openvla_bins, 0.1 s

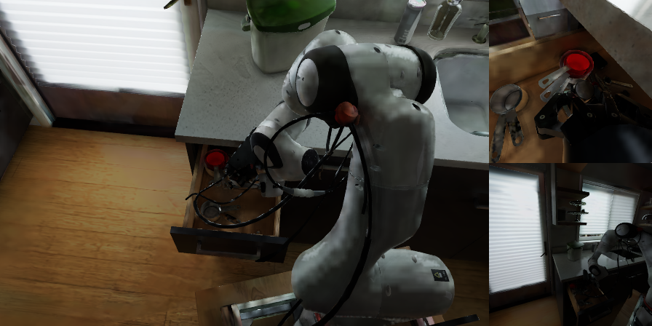R -28 18 1190, -56 6 83, 55 -71 43, 50. Camera 881, 1 -55 -84

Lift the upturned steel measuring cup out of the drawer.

128 128 126 129 126 134 28
